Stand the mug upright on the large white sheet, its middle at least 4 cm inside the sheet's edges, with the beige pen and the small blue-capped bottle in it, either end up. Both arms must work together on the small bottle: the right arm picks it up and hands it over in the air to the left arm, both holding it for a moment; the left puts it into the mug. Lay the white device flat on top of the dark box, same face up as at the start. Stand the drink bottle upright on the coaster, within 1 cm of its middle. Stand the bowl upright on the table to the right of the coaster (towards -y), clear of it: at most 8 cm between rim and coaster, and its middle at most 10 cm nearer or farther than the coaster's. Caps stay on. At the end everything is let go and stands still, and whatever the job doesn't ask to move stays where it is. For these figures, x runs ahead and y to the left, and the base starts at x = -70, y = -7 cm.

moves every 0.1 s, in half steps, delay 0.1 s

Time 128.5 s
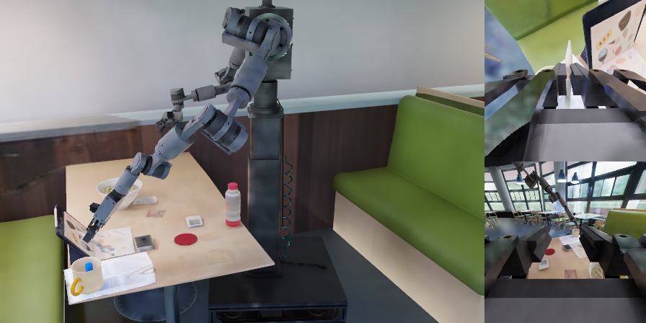C520 R411648756496510401400499504044e482616869 L369691589442580513520499598007e479579551 E500554

L446464544511504521500e519544523
L440456539511502525500e527552529
L441454523511500527500e536562538
L452458504509496526500e544564542
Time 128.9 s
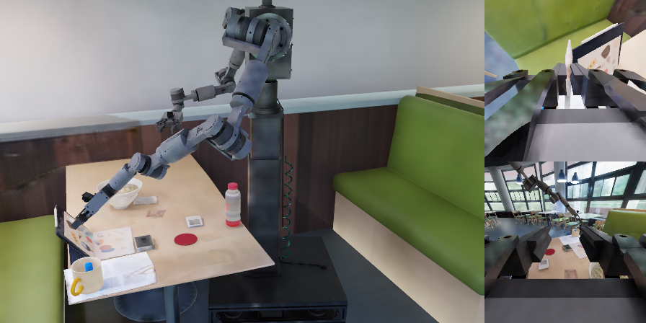C520 R411648756496510401400499504044e482616869 L359683596432571519523496597007e482587555 E500554

L463464476509490526500e550564546
L480478453505488524500e556562551
L501496434501484518500e558558553
L521514429499482514500e556550553
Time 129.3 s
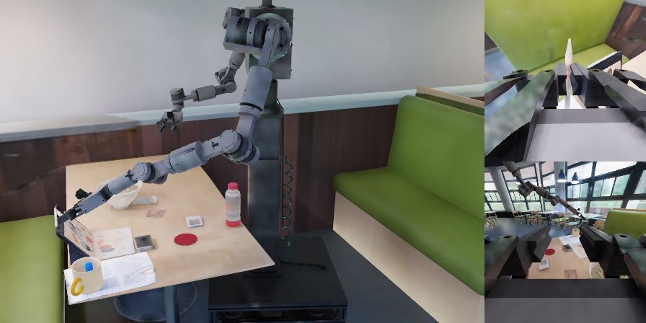C520 R411648756496510401400499504044e482616869 L350675590417553517518497598007e494601567 E500554

L533524427500482510500e554542548
L539530436496486506500e546532542
L536528448500486504500e535522532
L525520469500492502500e521512519
